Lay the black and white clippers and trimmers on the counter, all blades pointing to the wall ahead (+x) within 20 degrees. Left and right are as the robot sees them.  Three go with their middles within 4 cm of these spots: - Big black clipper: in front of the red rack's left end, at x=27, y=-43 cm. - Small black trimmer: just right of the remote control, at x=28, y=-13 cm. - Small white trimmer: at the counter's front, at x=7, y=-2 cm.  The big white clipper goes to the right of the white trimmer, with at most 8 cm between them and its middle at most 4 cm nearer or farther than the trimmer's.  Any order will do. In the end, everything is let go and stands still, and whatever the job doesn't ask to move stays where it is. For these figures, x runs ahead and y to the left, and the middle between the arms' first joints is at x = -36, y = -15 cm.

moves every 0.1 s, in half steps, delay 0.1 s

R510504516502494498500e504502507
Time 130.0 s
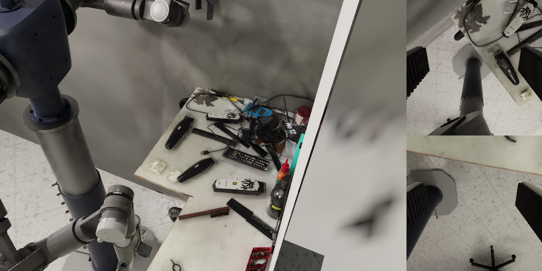C546 R450745358495600500476499403075e394712346 L498666555498600498549500413074e465648529

R539514563507480494500e519502528
R574524627512462489500e535504555
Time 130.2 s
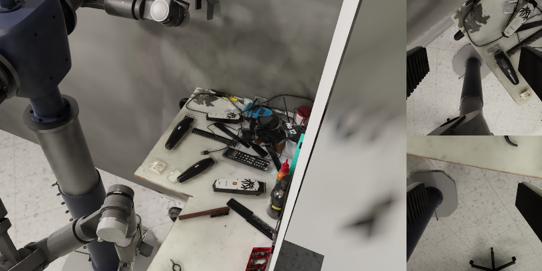C546 R453746360496600501478500402075e395712347 L498666555498600498549499413074e465648529

R595526691517444484500e549502581
R600522748520432479500e556498600
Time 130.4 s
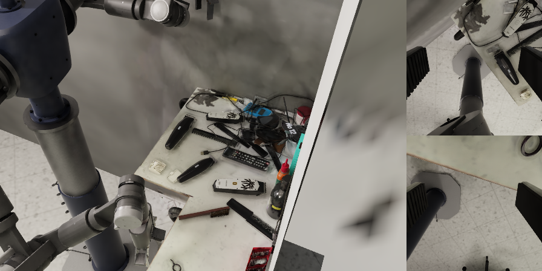C546 R462749375501600505495505400075e398712354 L498666555498600498549499413074e465648529

R592510793520424473500e559490616
R569494819520420469500e557482624
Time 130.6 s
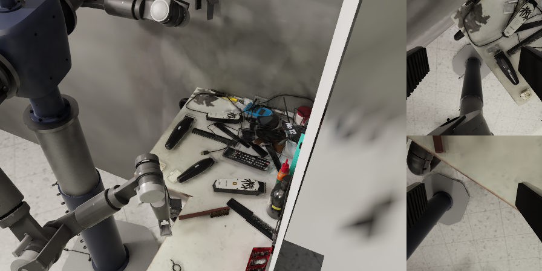C546 R476752411511598516529512405075e406712368 L498666555498600498549499413074e465648529

R539478830517422467500e554472627
R507466816513426468500e547464623
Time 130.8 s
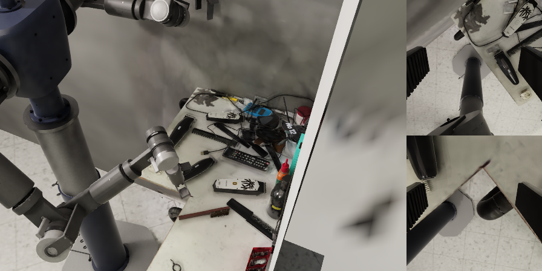C546 R482751445517595526557513419075e411709380 L498666555498600498549499413074e465648529

R480460786511432469500e538460610
R464462738510444471500e527462592
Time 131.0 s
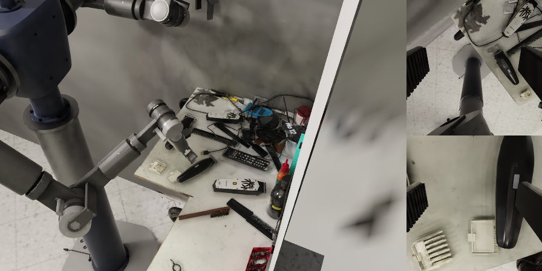C546 R481748469520592533572509432075e414707389 L498666555498600498549499413074e465648529

R462470675505458478500e518470570
R472482601501474487500e510478543
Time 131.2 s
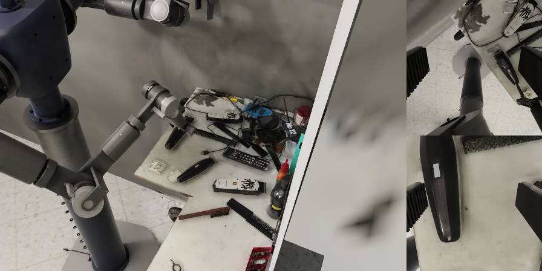C546 R478744492522589540584503446075e416704398 L498666555498600498549499413074e465648529

R486492538501490496500e504490518
R495498507
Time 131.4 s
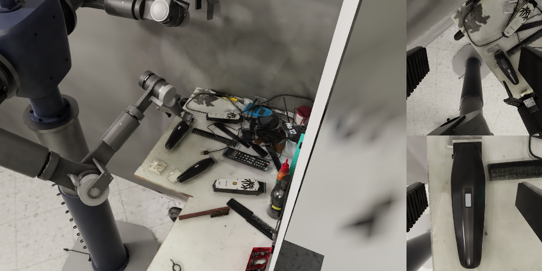C546 R475742502522587543588500453075e417702402 L498666555498600498549499413074e465648529

hold
hold
